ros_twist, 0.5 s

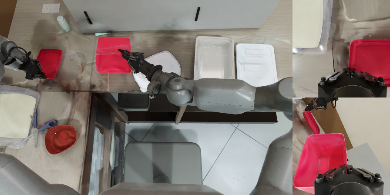R 580 173 185, 62 78 -9, 36 -18 91, 5. L 515 553 59, 2 -1 -100, 100 -6 2, 3. Camera 148 4 918, 30 7 -95, 2 -100 -7

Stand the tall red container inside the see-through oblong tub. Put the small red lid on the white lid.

right_twist: {linear: {x: -0.002, y: -0.142, z: 0.012}, angular: {x: 0.26, y: 0.32, z: -0.40}}
right_gripper: {position: 0.000}
left_twist: {linear: {x: 0.001, y: -0.143, z: -0.004}, angular: {x: -0.01, y: -0.03, z: -0.32}}
left_gripper: {position: 0.000}
